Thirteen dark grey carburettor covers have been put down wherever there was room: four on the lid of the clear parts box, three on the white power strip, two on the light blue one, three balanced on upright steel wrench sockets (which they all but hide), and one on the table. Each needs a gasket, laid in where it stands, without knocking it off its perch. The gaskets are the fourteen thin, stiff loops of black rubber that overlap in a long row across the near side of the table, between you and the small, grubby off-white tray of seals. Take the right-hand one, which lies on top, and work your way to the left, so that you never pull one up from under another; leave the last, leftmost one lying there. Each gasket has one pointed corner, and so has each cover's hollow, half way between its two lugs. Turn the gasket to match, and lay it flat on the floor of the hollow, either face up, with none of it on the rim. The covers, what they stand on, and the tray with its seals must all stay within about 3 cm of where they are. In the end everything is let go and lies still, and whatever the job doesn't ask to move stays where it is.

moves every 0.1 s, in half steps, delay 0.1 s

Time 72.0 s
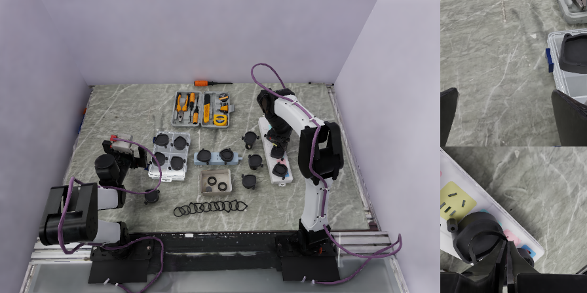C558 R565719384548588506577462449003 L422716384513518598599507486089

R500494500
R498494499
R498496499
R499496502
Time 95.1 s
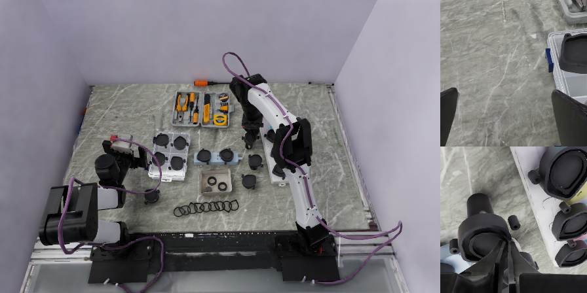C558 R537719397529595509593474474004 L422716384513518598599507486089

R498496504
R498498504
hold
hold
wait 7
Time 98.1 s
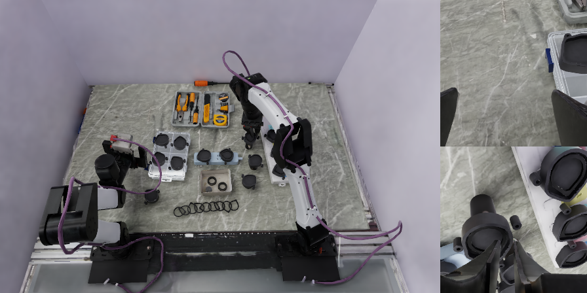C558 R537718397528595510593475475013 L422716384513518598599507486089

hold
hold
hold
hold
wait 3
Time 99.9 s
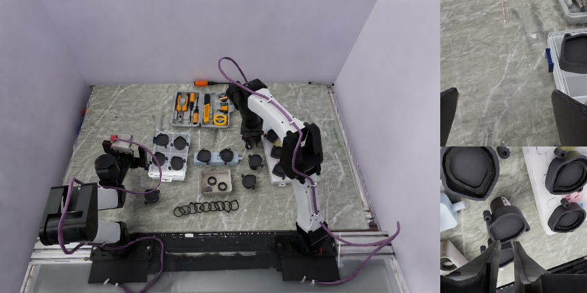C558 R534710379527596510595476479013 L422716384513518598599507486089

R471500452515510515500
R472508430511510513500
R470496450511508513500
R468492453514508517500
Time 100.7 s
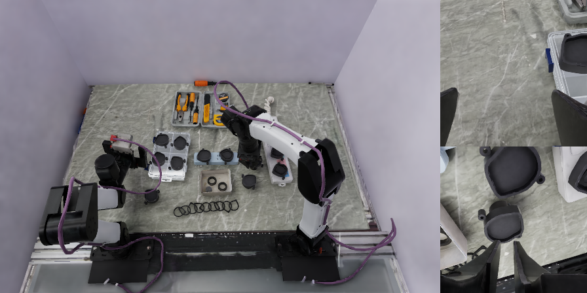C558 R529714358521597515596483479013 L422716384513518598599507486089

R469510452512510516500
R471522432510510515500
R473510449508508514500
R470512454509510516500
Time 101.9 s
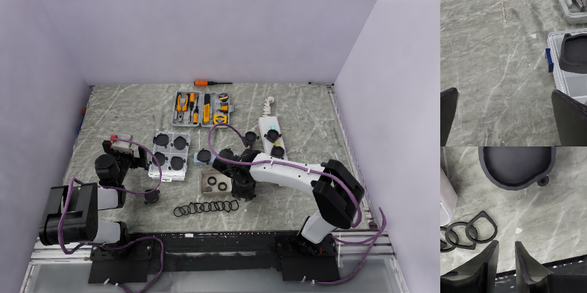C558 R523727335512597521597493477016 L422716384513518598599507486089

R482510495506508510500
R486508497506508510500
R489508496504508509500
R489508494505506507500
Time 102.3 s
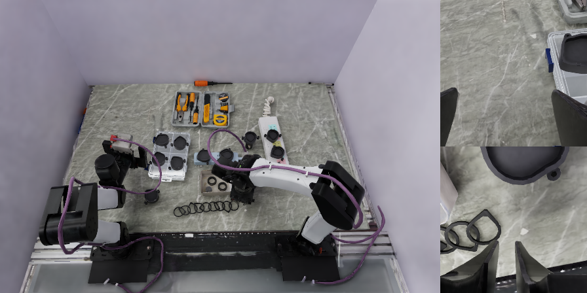C558 R521730333510597523597495476016 L422716384513518598599507486089

R489506496505506507500
R489500499503506506500
R492496502503506506500
R493494505503506506500
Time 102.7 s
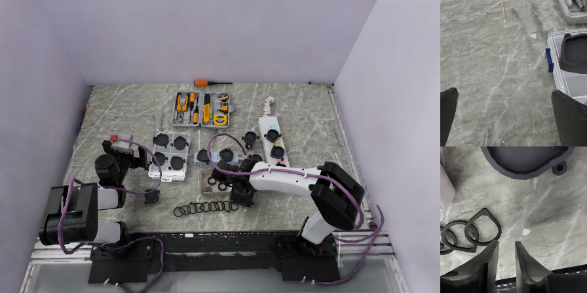C558 R521731332509597523597496476016 L422716384513518598599507486089

R495494504504506505500
R495494504503506504500
R496494503503506504500
R496494503503504504500
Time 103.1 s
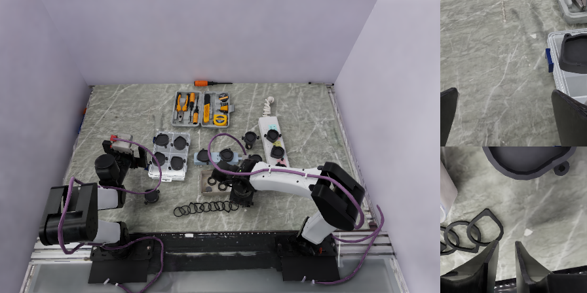C558 R520731332509597524597497475016 L422716384513518598599507486089

R498494504
R499496502
hold
hold
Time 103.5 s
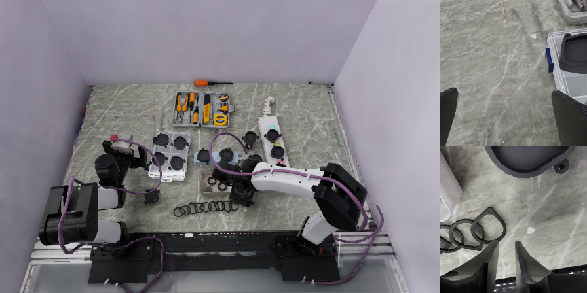C558 R520730333507597524596499473016 L422716384513518598599507486089

hold
R497512501
R496520500
R496524500
R496522498
R498526499
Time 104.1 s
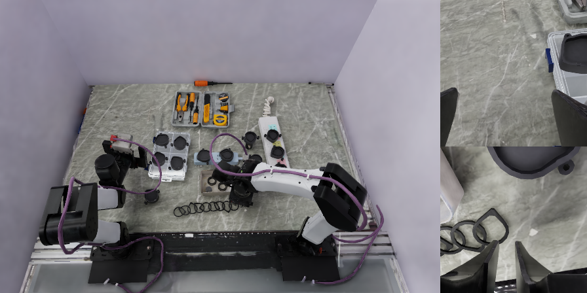C558 R519732333506597525596501473016 L422716384513518598599507486089

R500528500
R503528499
R503524499
R501516498
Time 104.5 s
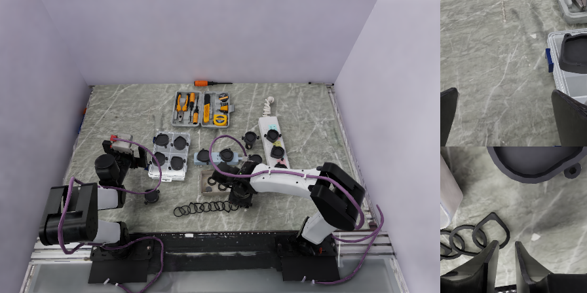C558 R519734333506597525596501473016 L422716384513518598599507486089

R501516498
R503516499498500495500
R504518497497500494500
R504520497498500495500
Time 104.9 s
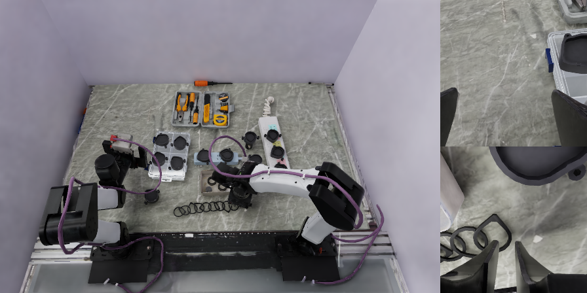C558 R519735333506597525596501473016 L422716384513518598599507486089

R503516499
R503512499
R503510499
R503510499
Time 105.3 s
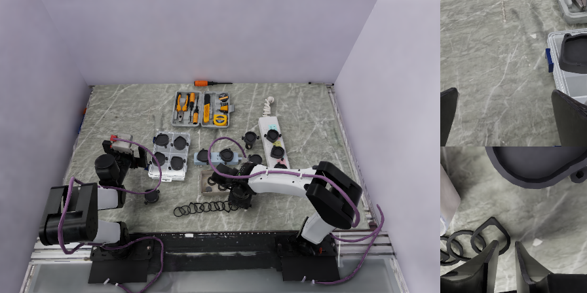C558 R519735333506597525596501473016 L422716384513518598599507486089

R504510500
R504508500
R504508500497500496484
R504504500499500497484
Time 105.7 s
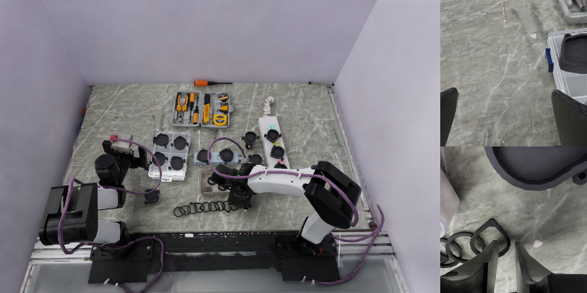C558 R519736333507597524596500473011 L422716384513518598599507486089

R502502501499500497490
hold
hold
hold
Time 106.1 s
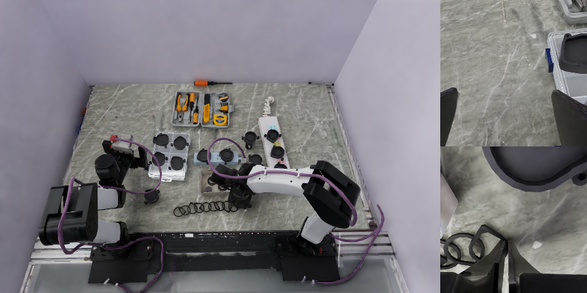C558 R519737332508597524596499473004 L422716384513518598599507486089

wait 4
R502486501
R502472501
R505456503499512493497
R505442507500522491497
R510428519500536487497
R521428525499546481497
R537434532495552475497
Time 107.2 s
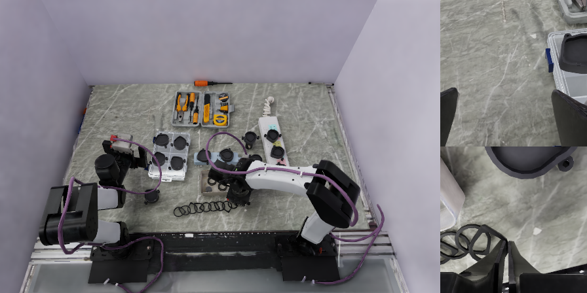C558 R518729334513596523593497463004 L422716384513518598599507486089

R551442537490556472497
R562450541488558471497
R562454541488556471497
R550464525490540476497
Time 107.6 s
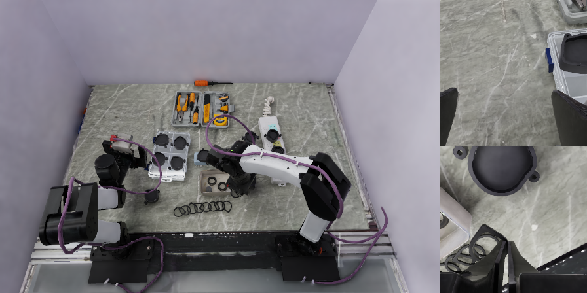C558 R522723342528595514578486440004 L422716384513518598599507486089

R548470521491536479497
R545472518489532483497
R542472523491532484497
R532476520492526486497
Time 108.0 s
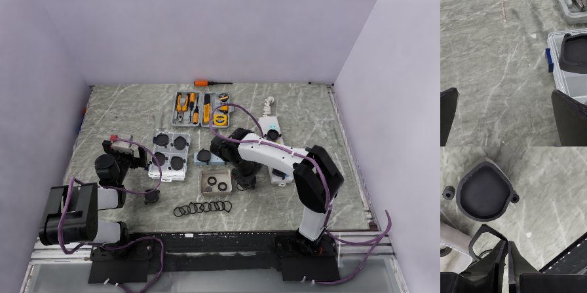C558 R527721346537593506566478428004 L422716384513518598599507486089

R530482512491522488497
R526486507491520491497
R527488510491520491497
R524488511491520491497
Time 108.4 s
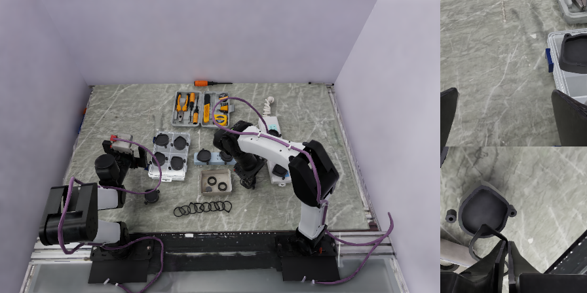C558 R530721348541591500559474423004 L422716384513518598599507486089

R521488511491520491497
R519488511490520493497
R518486505492518493497
R516484500493512496497
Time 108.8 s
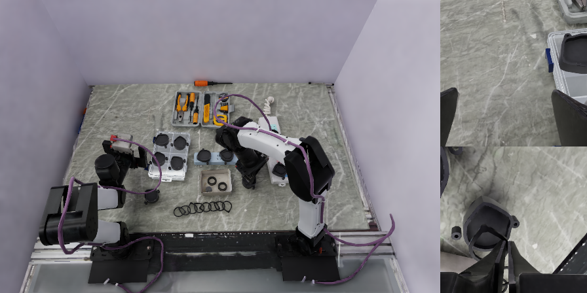C558 R532722351543590495552471420004 L422716384513518598599507486089

R512482495495508497497
R510482494494506499497
R508482493494506499498
R508482493494506499498
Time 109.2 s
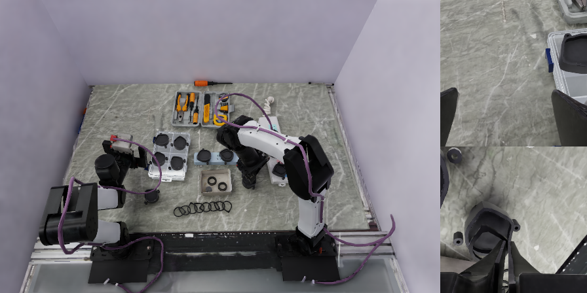C558 R532722351544590494550470419004 L422716384513518598599507486089

R507484495494506499498
R506488494496504500498
R501494494
R498498495
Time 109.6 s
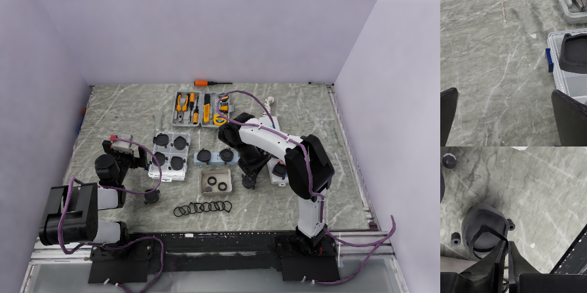C558 R533720351545589491548468419004 L422716384513518598599507486089

hold
hold
hold
hold
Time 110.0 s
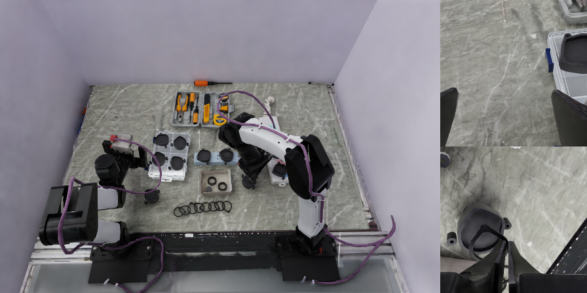C558 R533720350544589490548467419004 L422716384513518598599507486089

R499508502
R499512502502502501498
R497518501502504501498
R497522501
R499524502
R501526498
R504526497
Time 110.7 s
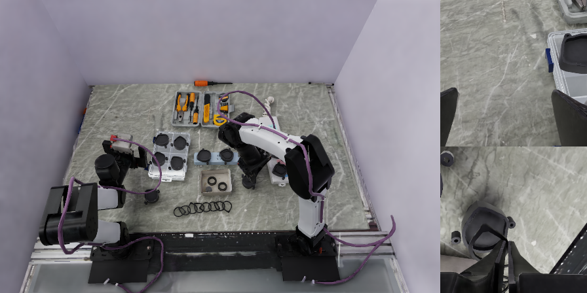C558 R532720351543590491547469417004 L422716384513518598599507486089

R505526496
R504522497
R505520496
R505520496
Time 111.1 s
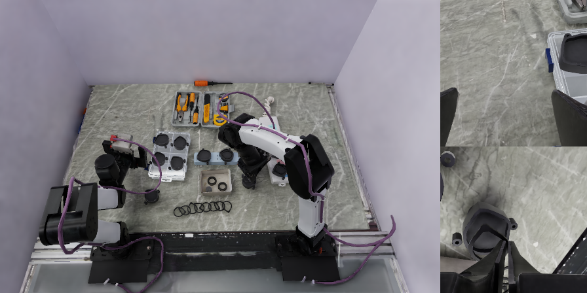C558 R532721351543590491547469417004 L422716384513518598599507486089

R505518496
R505516496
R501510498
R500504500
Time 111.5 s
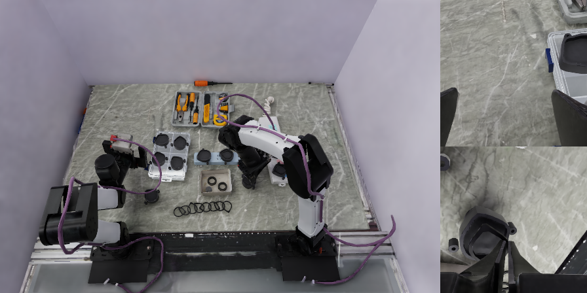C558 R533724350544589490547468418003 L422716384513518598599507486089

hold
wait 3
R501504498501502498498
R500510496
R499510497
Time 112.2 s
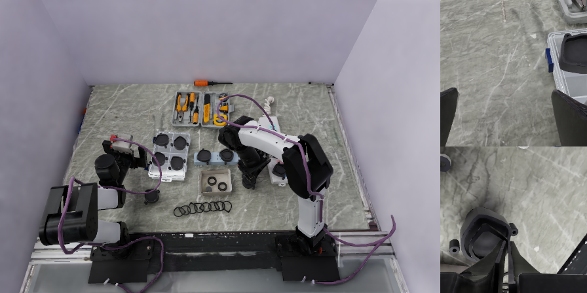C558 R533724350544589490546468417003 L422716384513518598599507486089

R496508498
R495504502
R496502500
R496500503
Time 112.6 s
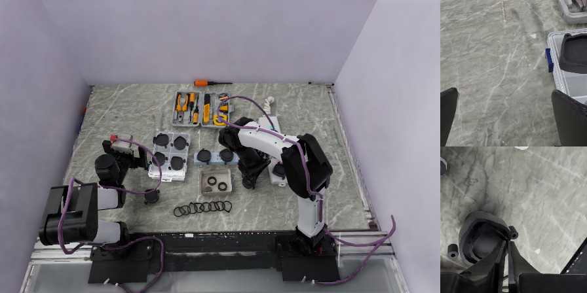C558 R533725350544589490545468417003 L422716384513518598599507486089

R495500504
R495500504
R495500504
R495498504
R495496504
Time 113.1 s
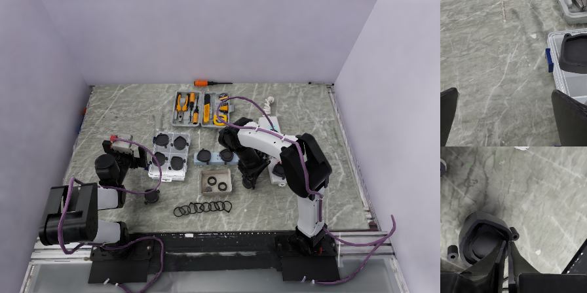C558 R533726350545589489545468417003 L422716384513518598599507486089

R495496504
R495496504
R495496504
R495496504
R495496504
R495496504
R496496503
R499498502
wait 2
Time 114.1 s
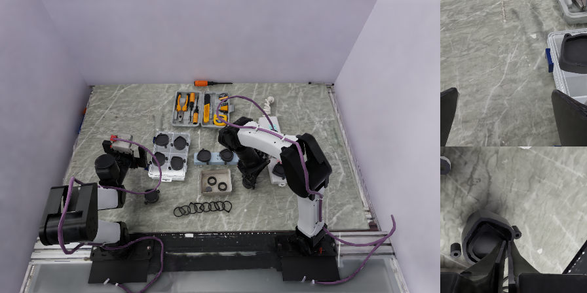C558 R533725351544589490545468417003 L422716384513518598599507486089

R500500500500500500514
R500500500500500500510
R500500500500500500508
hold
hold
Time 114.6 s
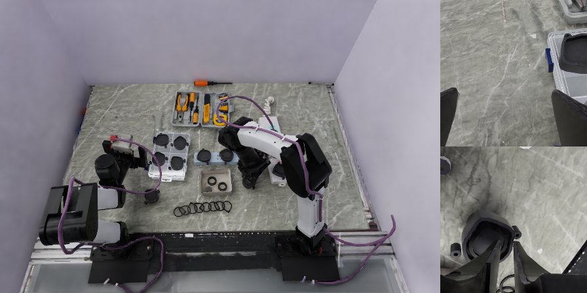C558 R533725351544589490545468417013 L422716384513518598599507486089

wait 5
R500478500
R500456500
R492454493502488501500
R488464480504478502500
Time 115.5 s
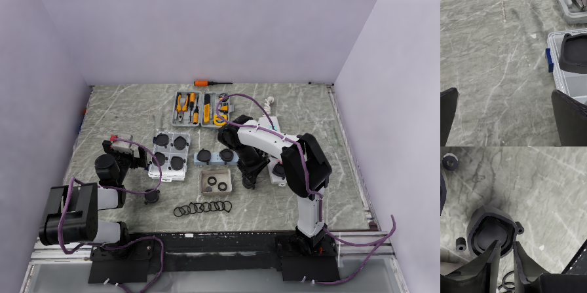C558 R531722352543590491546470416013 L422716384513518598599507486089

R485480465504464505500
R480486462509454509500
R480494466511448513500
R476500473513446514500
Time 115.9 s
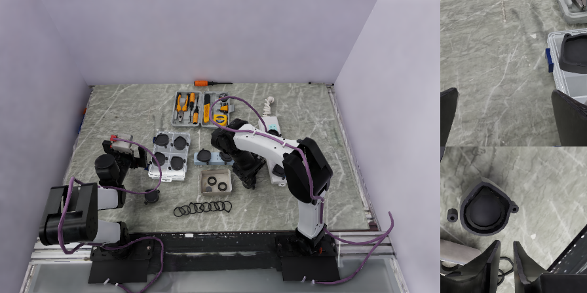C558 R527721346541591500561473425013 L422716384513518598599507486089

R473508478512446516500
R471514482512446516500
R471516482511446517500
R467516485512444520500
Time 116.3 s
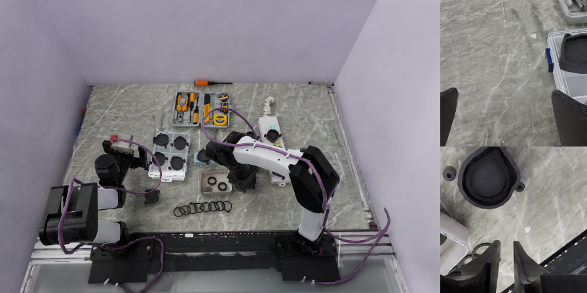C558 R522723341533594511579479442013 L422716384513518598599507486089

R465516485511444522504
R464516487511444522500
R472510494509458516500
R473512495507462517500
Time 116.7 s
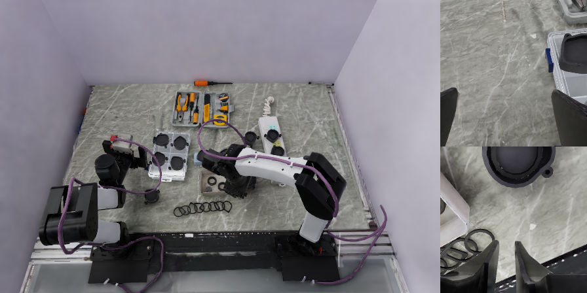C558 R518726337522595520592486463016 L422716384513518598599507486089

R475512496505464516500
R477514492505464516500
R480506491503472515500
R479504493503474515500
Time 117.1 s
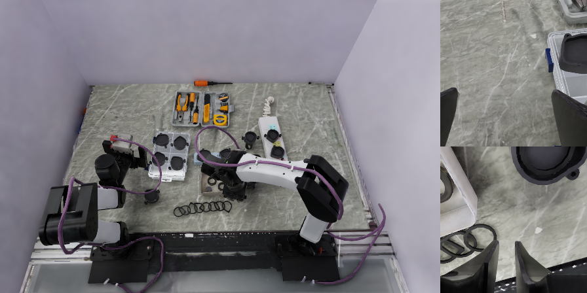C558 R516728336516596523597489476016 L422716384513518598599507486089

R481504494503476515500
R480508491501476514500
R482510488500474516500
R479510489500474516500
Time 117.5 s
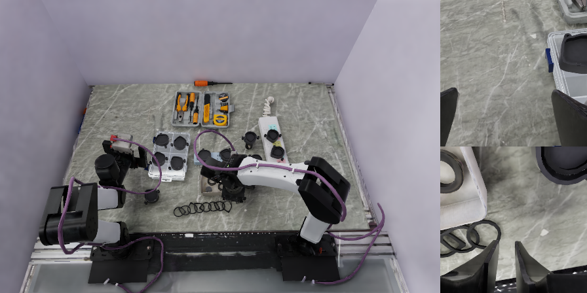C558 R515730335511596524599492485016 L422716384513518598599507486089

R483506493501480514500
R484498496502486513500
R487496500502490513500
R490496497501492510500
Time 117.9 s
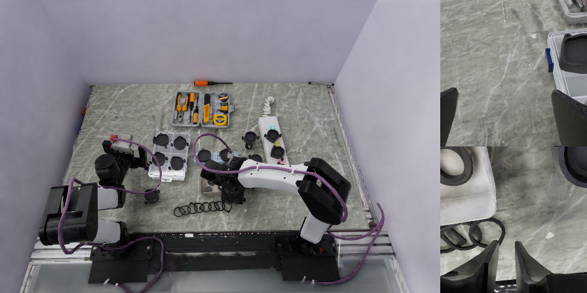C558 R513731334507597524599495491016 L422716384513518598599507486089

R492496498501494510500
R494494499502494508500
R494494499502496508500
R494496499502498505500
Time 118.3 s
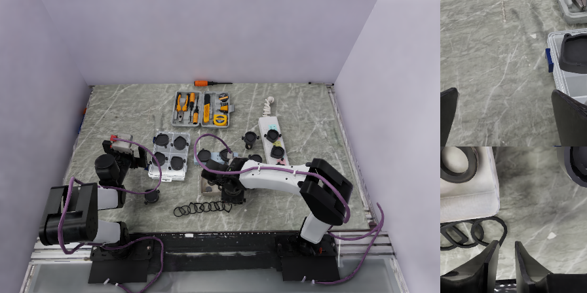C558 R513731334504597525600498493016 L422716384513518598599507486089

hold
hold
hold
hold
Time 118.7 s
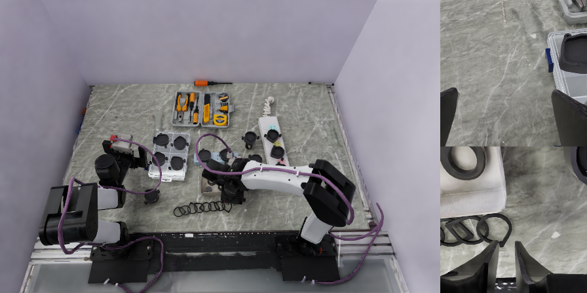C558 R512730334502597525600500493016 L422716384513518598599507486089

hold
R503502499
R503502499
R503502499
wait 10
R504512502
R505520503
R505526503
R502524505
R493520508
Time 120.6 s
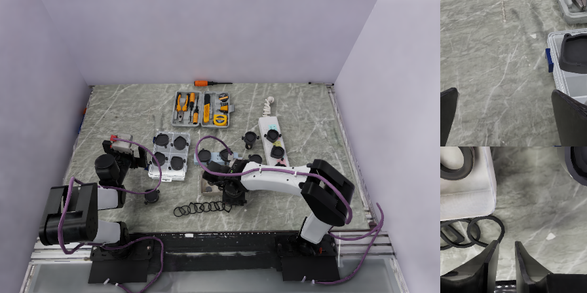C558 R514733333505597524600497494016 L422716384513518598599507486089

R490518510
R490516510
R492510511
R491506509
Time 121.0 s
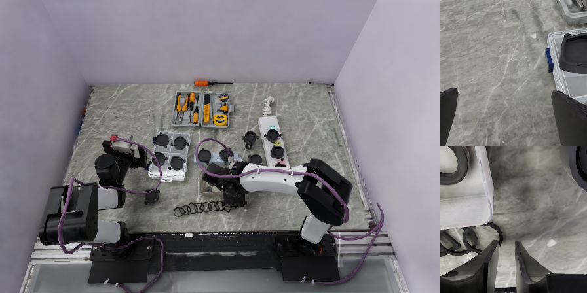C558 R514735333505597524600497493016 L422716384513518598599507486089

R491504509
R493504508
R493508508
R495510509
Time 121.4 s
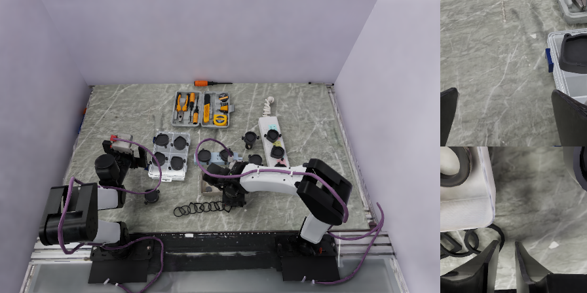C558 R514736333504597524600497493016 L422716384513518598599507486089

R493510508
R493508508
R493506508
R493504508
